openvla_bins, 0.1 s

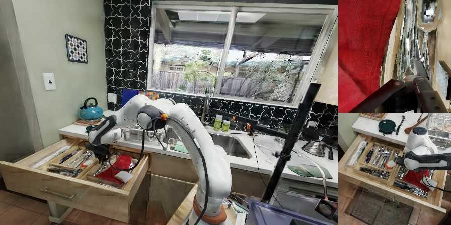R -479 356 884, -25 94 23, -96 -28 9, 19. Camera 529, 10 -95 -29

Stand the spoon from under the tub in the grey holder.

128 131 129 128 128 128 46
